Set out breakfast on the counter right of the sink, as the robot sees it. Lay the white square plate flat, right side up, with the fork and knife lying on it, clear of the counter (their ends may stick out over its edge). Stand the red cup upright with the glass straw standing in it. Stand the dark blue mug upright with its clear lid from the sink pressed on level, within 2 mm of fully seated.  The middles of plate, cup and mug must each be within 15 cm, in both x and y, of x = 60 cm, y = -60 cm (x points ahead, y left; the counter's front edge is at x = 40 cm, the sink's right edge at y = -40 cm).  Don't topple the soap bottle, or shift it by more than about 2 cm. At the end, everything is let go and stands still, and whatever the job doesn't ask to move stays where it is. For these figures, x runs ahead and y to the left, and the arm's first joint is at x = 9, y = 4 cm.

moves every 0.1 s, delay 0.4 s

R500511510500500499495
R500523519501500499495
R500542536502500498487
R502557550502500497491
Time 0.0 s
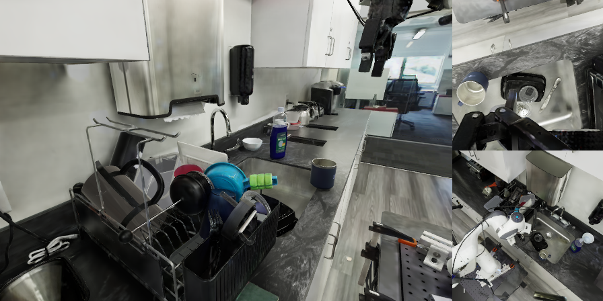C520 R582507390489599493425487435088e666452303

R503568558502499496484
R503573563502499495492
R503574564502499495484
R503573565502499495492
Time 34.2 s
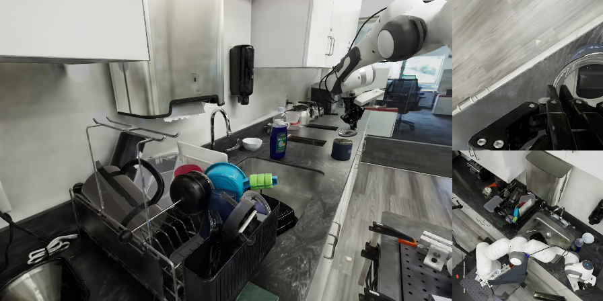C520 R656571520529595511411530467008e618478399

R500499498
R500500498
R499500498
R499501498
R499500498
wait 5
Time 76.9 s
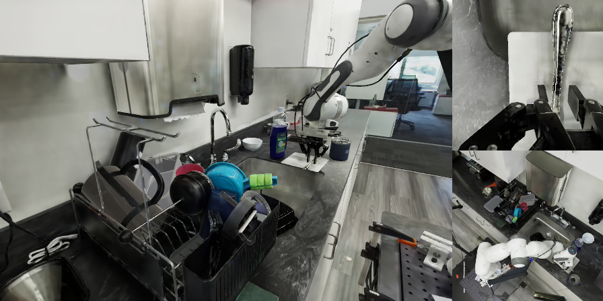C520 R598606496500600500422500562029e620476398

R443447425506467502500
R442453421508464502500
R444456421509463502500
R447457422509463502500
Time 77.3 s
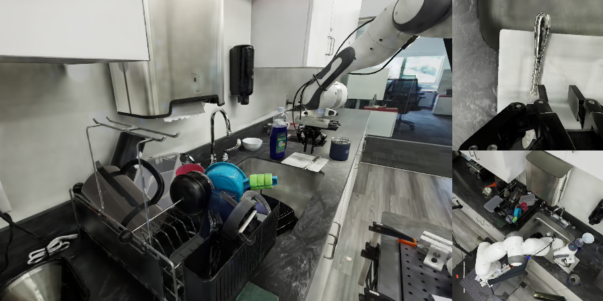C520 R591592496498600505415496552029e620468392

R449456425510464503500
R450456427510464503500
R450457428511463502500
R450457429511463502500
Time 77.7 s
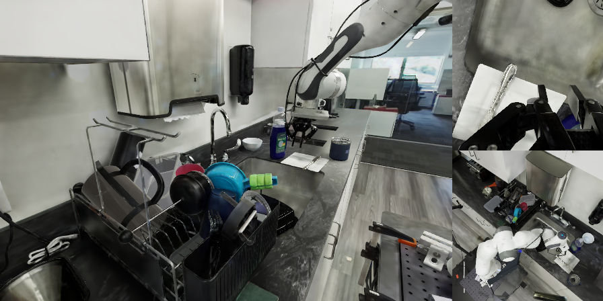C520 R570579478491599511402490518029e618455378

R450458430512463502500
R450459432512464502500
R450461433512465501500
R450463434512465501500
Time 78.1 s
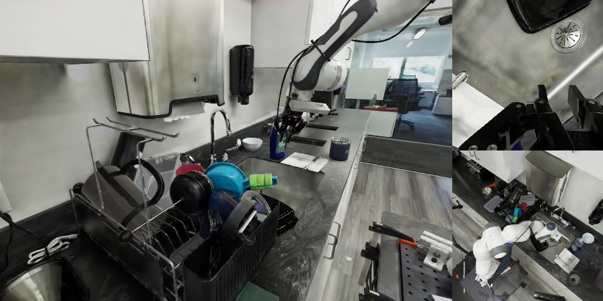C520 R550567459481597515403485479029e617447363

R448470434511469501500
R446476434510472501500
R445487434508478501500
R443495435507482501500
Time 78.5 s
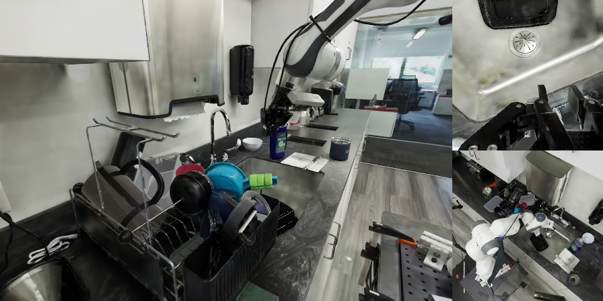C520 R531555441471594516419485443029e616442350

R443505436505488500500
R442513439504493499500
R440520442502498499500
R437523444
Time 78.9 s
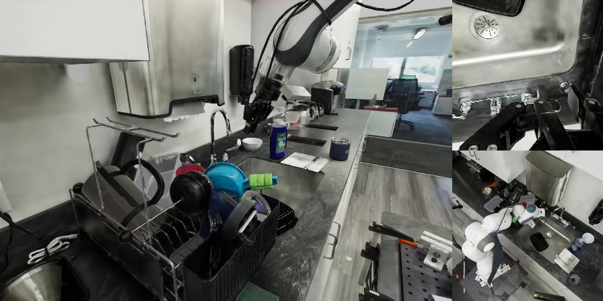C520 R511548421464592514438488422029e615441342

R444520455
R451517465
R468510482
R482505495
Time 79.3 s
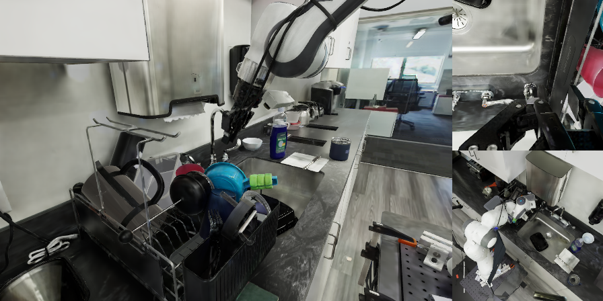C520 R494550401464592515446492416029e611442342

R492501503
R497499505
R498499503
R499499501
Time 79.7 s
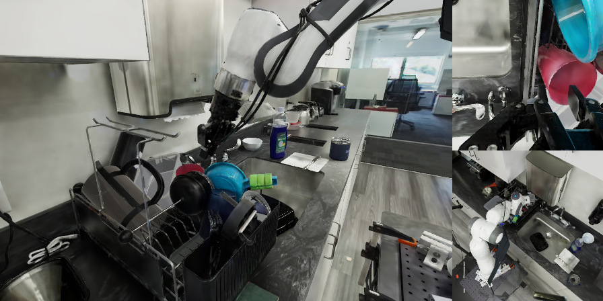C520 R482555389463592513446491416029e605445348

hold
hold
hold
hold
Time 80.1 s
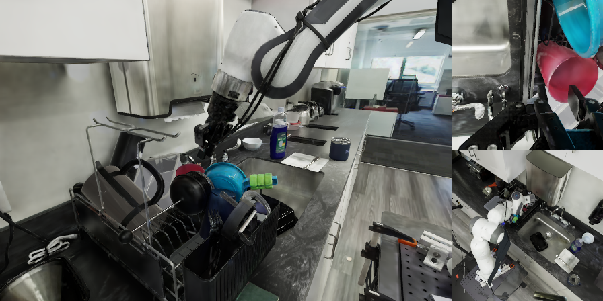C520 R480555390463592514446491417029e604446349

hold
hold
R496507502504500497500
R493514503508499495500
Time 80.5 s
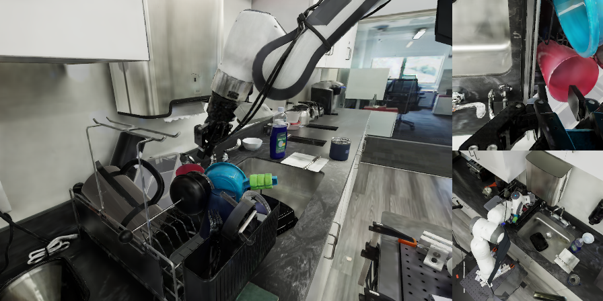C520 R480555390463592515445491417029e604446349

R490521504509500493500
R489526505509500492500
R490526507506501493500
R491524509503501495500
R493522510502501497500
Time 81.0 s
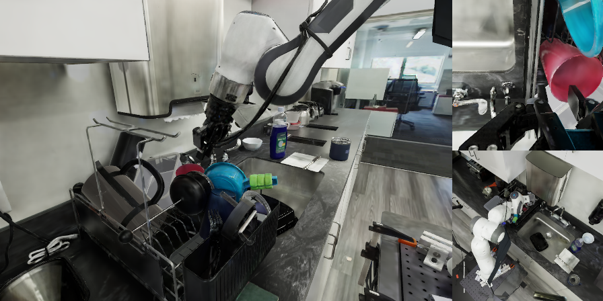C520 R479557391465592520445497416029e602447350

R494520511
R496513508
R497507505
R499504502
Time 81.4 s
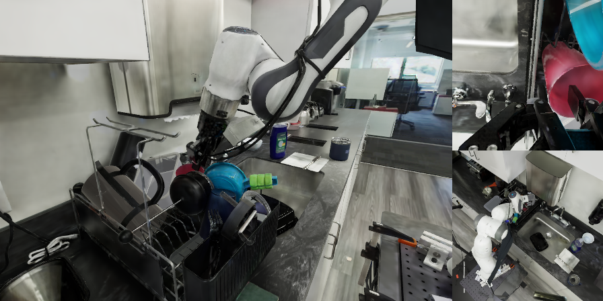C520 R476565391469592525446504416029e596450353

R501504501
R502504502500500498471
R502503502500500498471
R502502503500501498474
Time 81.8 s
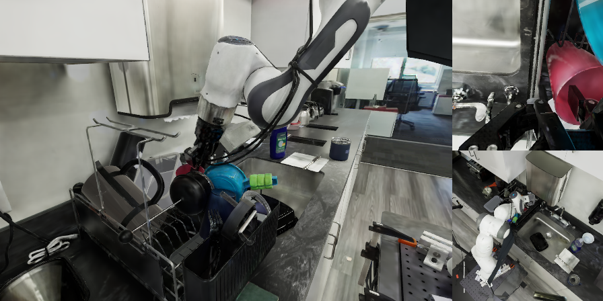C520 R474568393469592526446505416029e593452356

R502500502500500499483
R501498501500500499492
R501498500500500499494
R501489501500500499494
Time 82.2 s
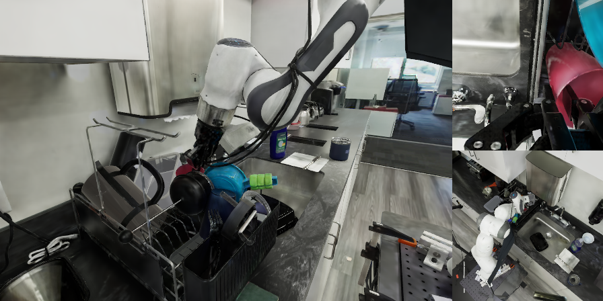C520 R474569393470592526445505416013e593453356

R500479502500500500494
R500469503
R502462502
R507454501
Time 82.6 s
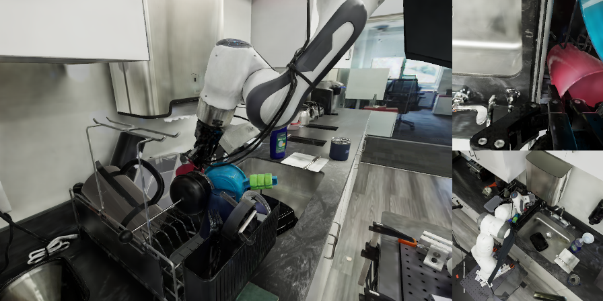C520 R475569394471592526445506417006e592453356

R511450501
R516447500
R519446499
R520452498
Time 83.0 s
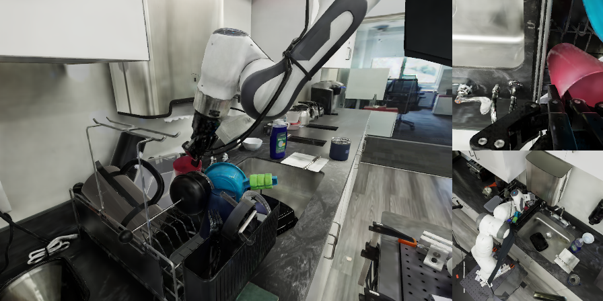C520 R473563396471592526444506417006e594451355

R520458497
R516473496
R513486496
R511496496
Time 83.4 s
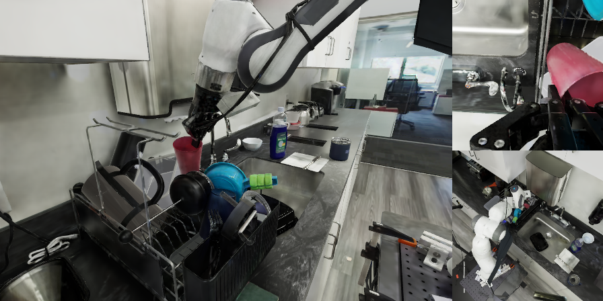C520 R475548397470592526444506417006e600447350

R510501496
R509502497
R508500498
R506498498
